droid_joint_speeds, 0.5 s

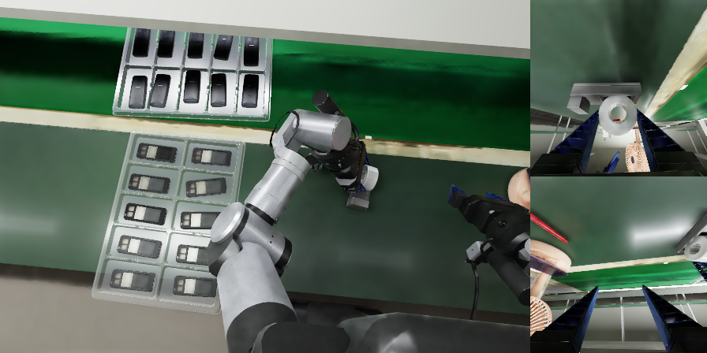R joints -77 -65 108 -144 -11 85 -145, 332 -205 149, 57 -7 -82, 12 99 1, 81. L joints -40 21 -25 -69 66 78 -14, 375 9 51, -8 -55 -83, 99 -15 1, 63. Camera 126 251 876, 26 2 -96, 9 -100 0

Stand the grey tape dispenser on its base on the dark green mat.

[0.00, 0.00, 0.00, 0.00, 0.00, 0.00, 0.00, 0.21, 0.00, -0.05, 0.14, 0.39, 0.26, -0.05, 0.46, 0.78]
